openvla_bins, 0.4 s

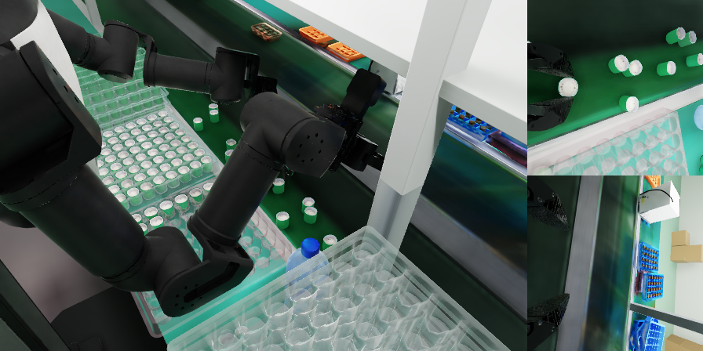R 240 -40 830, 61 7 79, 66 51 -56, 92. L 39 17 1059, 16 96 24, -95 21 -22, 30. Camera 756, -1 -73 -68

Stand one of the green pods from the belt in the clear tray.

128 128 128 128 128 128 255 128 123 123 128 128 128 52
